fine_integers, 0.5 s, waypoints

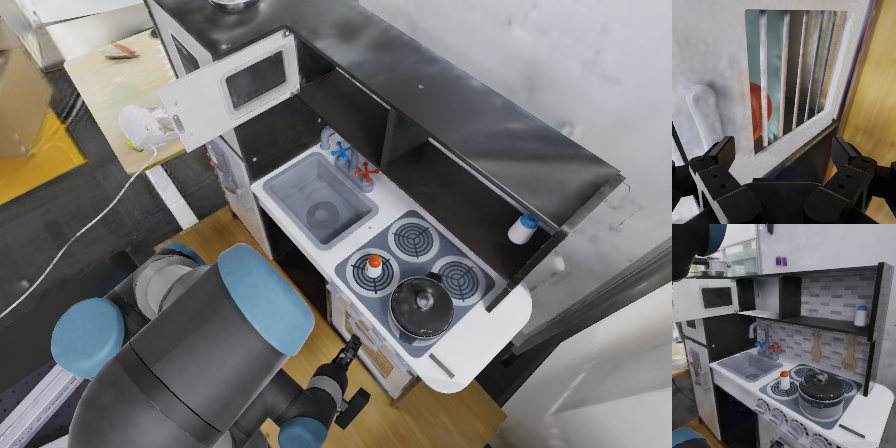R 346 -250 357, 67 30 -68, -71 0 -70, 85. Camera 176 -404 1313, 35 38 -85, 74 -68 0
34644,-24990,35670,-17712,15576,-4205,8489

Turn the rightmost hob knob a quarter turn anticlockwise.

32847,-27045,37821,-17231,15120,-4675,7300
